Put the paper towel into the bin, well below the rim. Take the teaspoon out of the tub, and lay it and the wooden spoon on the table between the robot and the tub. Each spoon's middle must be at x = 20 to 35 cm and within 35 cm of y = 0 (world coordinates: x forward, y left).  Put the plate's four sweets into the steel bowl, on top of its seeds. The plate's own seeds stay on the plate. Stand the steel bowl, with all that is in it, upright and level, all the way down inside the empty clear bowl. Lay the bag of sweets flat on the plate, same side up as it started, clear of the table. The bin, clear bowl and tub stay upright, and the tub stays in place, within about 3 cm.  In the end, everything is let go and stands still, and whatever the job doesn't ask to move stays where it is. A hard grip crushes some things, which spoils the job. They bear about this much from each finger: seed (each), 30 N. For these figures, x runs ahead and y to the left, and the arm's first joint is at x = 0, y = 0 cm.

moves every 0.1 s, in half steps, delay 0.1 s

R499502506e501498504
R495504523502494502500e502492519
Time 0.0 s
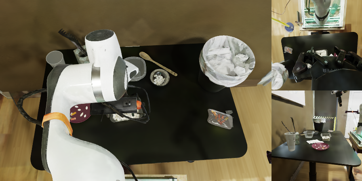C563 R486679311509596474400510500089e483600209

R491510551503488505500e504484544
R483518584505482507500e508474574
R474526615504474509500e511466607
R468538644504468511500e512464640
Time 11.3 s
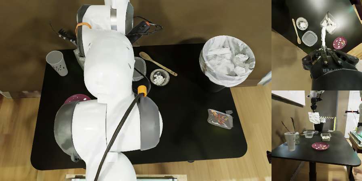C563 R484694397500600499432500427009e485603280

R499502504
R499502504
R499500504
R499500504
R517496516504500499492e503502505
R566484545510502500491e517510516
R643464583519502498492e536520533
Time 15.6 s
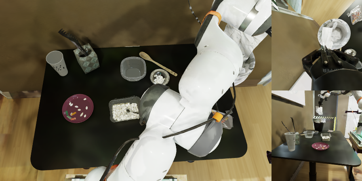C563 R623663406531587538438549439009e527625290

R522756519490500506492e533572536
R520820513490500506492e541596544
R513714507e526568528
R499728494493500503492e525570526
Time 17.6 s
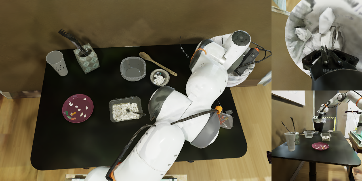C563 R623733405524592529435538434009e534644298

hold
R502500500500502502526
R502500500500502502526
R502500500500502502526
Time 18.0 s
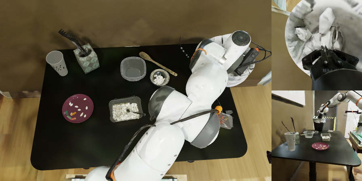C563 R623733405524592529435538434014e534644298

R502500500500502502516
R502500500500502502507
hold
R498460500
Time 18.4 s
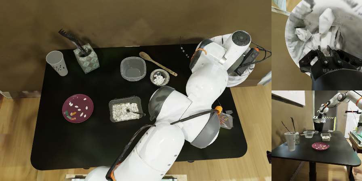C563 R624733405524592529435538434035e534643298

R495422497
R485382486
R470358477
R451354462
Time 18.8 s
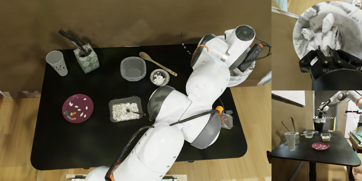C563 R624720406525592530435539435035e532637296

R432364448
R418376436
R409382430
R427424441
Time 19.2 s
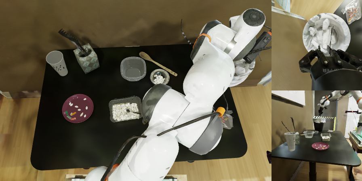C563 R616698401524592531435539435035e526624290

R448462456
R470496469
R484514480
R492516488
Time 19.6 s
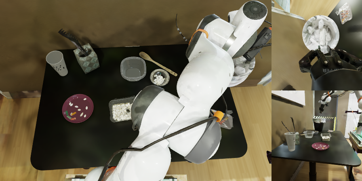C563 R611692396523593530434537435035e522616285

R495510493
hold
R500496500
R502494502
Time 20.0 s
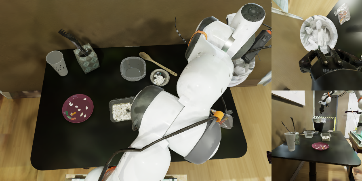C563 R610694395523593528434536434035e521616284

R502494500
hold
hold
hold
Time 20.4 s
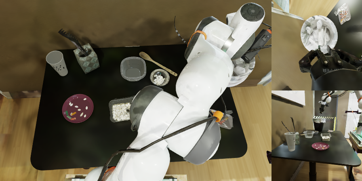C563 R610693395524593529434537434035e521615284

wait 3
R493508505e500500502
R470522506498496502500e491496502
R435546508495494505500e483492502
R394572507492490506500e471484500
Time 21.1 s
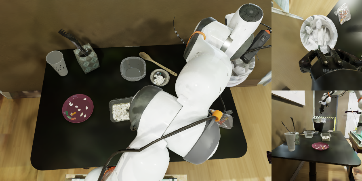C563 R608695396523593529435537434035e520615284

R354596500490488510500e460476497
R321614486487484511500e448470493
R292624468485482513500e442464485
R273630443485482513500e435458477
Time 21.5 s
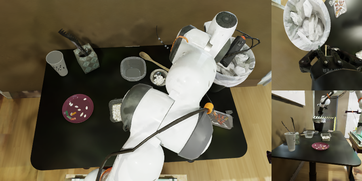C563 R587710397517596524438529428035e515613286

R263630416483480513500e433456471
R330586427488486510500e451464471
R332580409488486510500e452464467
R330578390486484509500e451464460
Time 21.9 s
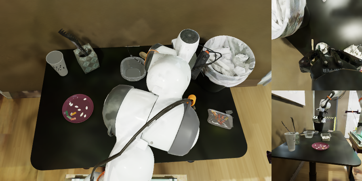C563 R554731389508598517443519420035e506609285

R311588365484482509500e448462458
R302590349484482509500e447464455
R318578342484482507500e449466454
R348562347487484505500e455468455
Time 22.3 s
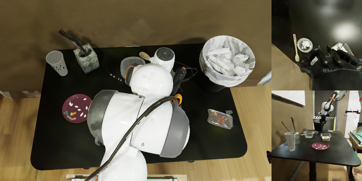C563 R527746370503600507450508414035e499605281

R381542365489486504500e465472455
R415524393491490502500e474476459
R448506431496494501500e483482467
R474492468e489486475
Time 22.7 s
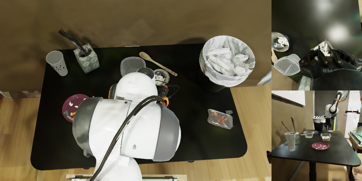C563 R508756349500600500456500410035e494603277

R491486496
R498484510
R501484515
R501486515
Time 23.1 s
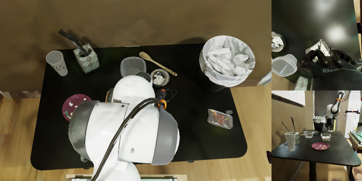C563 R506757345500600499457499410035e493601275

R499486514
R499488512
R500492510
R498496508
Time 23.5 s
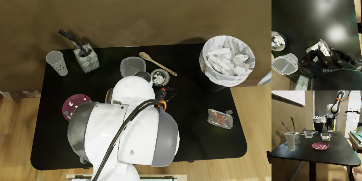C563 R506755346501600500457501410035e493601275

R499500504
hold
hold
hold
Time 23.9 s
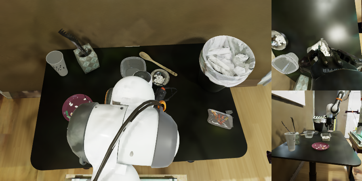C563 R506755346501600501457501410035e493601274

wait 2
R516520491498500502495
R527534488498500502495
R534542485
R529548490
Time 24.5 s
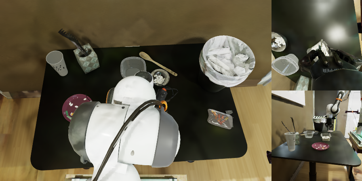C563 R508756345500600499456500410030e493601275

R523548497
R518546502504496499500
R513540505504496499500
R513536505504494499500
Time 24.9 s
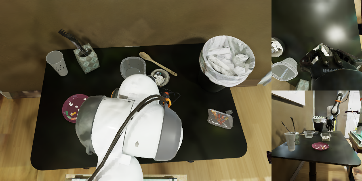C563 R510761343500600498455498411030e496603279

R515532505504494499500
R517528506504494499500
R517528506504494499500
R515528505504494499500
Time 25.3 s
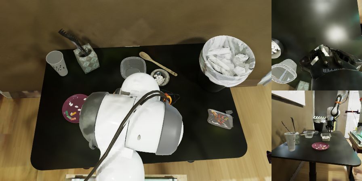C563 R510764343500600498455498411030e496605282

R513522505504494499500
R511518505504494499500
R511514507504494499500
R511510507504494499500
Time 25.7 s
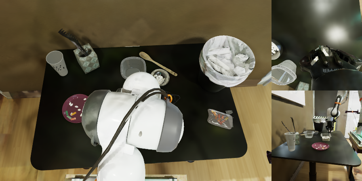C563 R511766343500600499455499411030e497606283

R511510507504494499500
R511510505504494499500
R510510502
R506508499
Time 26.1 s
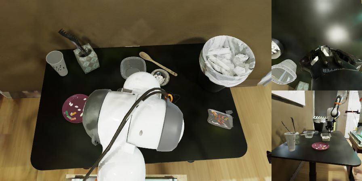C563 R511767344500600500456500410030e497607284

R504504499
hold
hold
hold
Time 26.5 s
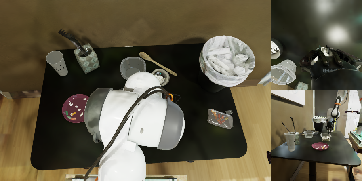C563 R512768343500600500457501410030e498607285

hold
hold
hold
hold
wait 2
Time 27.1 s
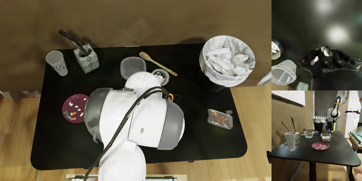C563 R512768343500600501457501410030e498607285

hold
R498498500498500500470
R498498500498500500470
R498498500498500500473
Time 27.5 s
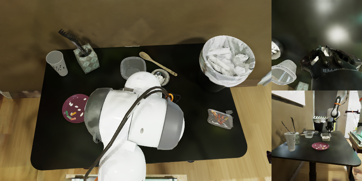C563 R512768344500600501457501410022e498607285

R498498498498500500483
R498498498498502500490
R500498498498502502491
R510486492498502502491
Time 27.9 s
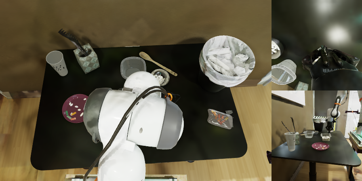C563 R512768344500600501457501410010e498607285

R519472488
R533444483
R542418479
R545386475
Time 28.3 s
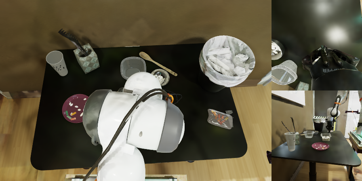C563 R514765343500600499456499410010e497605282

R539362472
R525392473
R510430474
R501470476
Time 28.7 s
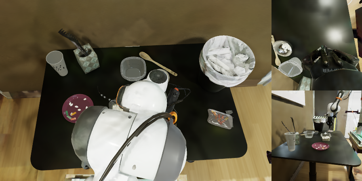C563 R520748343500600499456499410010e495599269

R499494479
R500504484
R503504488
R504502493
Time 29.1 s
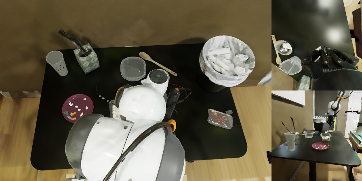C563 R520746340500600499456499410010e494597265

R505498497
hold
R499496504
R497498503
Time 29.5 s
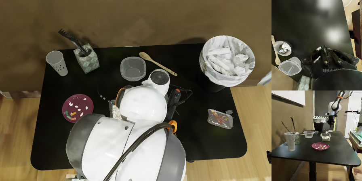C563 R521746339500600499457499410010e494597264

R498498502
hold
hold
hold
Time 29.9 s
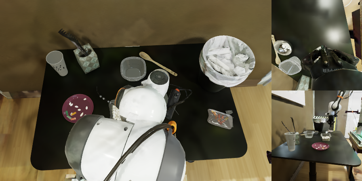C563 R520746339500600499457499410010e494597264

hold
hold
hold
R496514489500490508491
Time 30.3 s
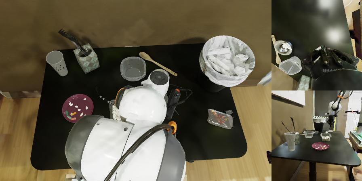C563 R520746339500600500457500410010e494597264

R496526474500478518491
R494538462502470527491
R497544458502464529491
R496550456501462531491
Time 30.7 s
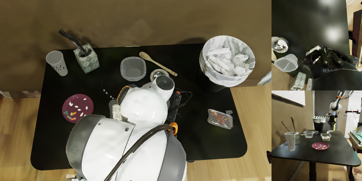C563 R519748336491600501466498406010e495597264

R491552457501462533491
R488554460502462535491
R488554462504462536491
R489554469506462536491
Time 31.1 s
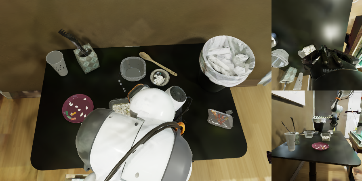C563 R519754328476597501484497401010e498599267

R490556473508462537491
R491570477506472530491
R491584477503480521491
R490586481500488516491
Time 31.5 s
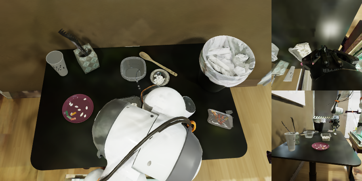C563 R518761321463593500500500400010e505602271

R492586492498492510491e577556558
R498582502499496506491e577558550
R500574508
R502564509
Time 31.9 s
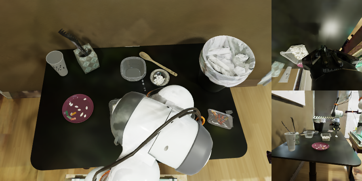C563 R517772318459591499503501400010e513608278

R502556509
R500548510e562544516
R500544510e564540508
R500540508
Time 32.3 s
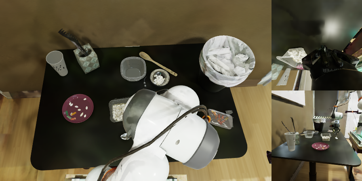C563 R517777318459591499504501400010e518611280

R501532506
R500532508
R498532510e551536501
R496532509e554534496
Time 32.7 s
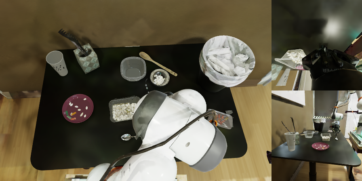C563 R517780317459591500505502400010e524614279

R496528509
R497524505
R496520507
R496516509
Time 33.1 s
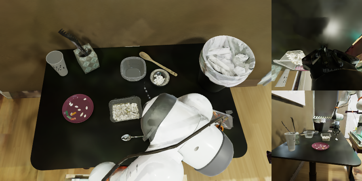C563 R517781317459591500505502400010e528616278

R495516511
R496514509
R497512505
R498508502
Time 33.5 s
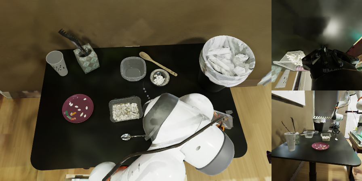C563 R517783319458591499505501400010e529617279

R500504500
hold
R503498497
R503498497
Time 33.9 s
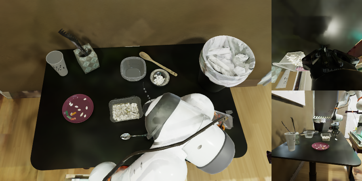C563 R517784319457590498504500400010e530618279

R503498497
R503498497
R503498497
R503498497
R501498496
R501498496
R501498496500498500514
R501498496500498500514
R500496498500498500514
R498496498500500500505e514500483
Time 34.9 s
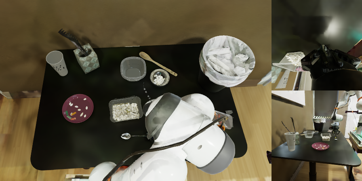C563 R517784319458591498504500400021e530618279

R502470498e501480467
R504444501
R502410498
R500380498
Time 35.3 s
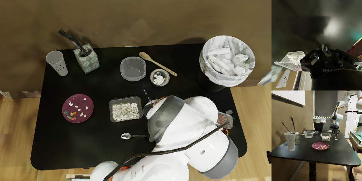C563 R518781319457590499505501400024e530616276

R497360495
R495352493e368400421
R494350490e351408424
R492352488
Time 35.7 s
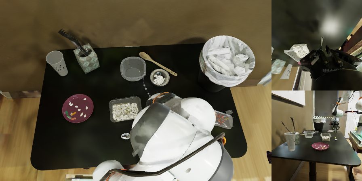C563 R519764320457590498506501400024e519606267

R492392488
R492432492
R489466495
R486486499
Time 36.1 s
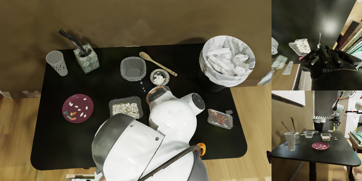C563 R520750319459591497506499400024e504598260

R485492503
R486492507
R490492508
R495492505
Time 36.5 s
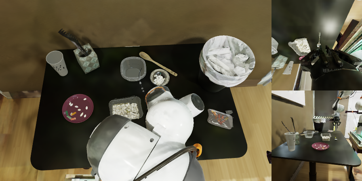C563 R519749318458591497504499400024e502597260

R499494504
R502496500
hold
hold
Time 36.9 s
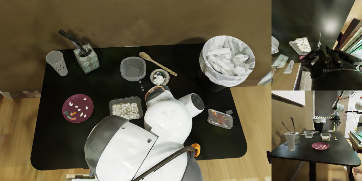C563 R518748319458591498504500400024e501597259

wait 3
R497502503e502500502
R492502510498498498500e503502505
R483502523498494498500e504504511
R471504539497492495500e506506518
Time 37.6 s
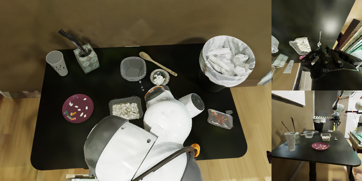C563 R518748319458591498505500400024e501597260

R461508555495490493500e508508526
R451512573494488488500e512512538
R440518585493486486500e516518549
R428526592491486484500e519522560
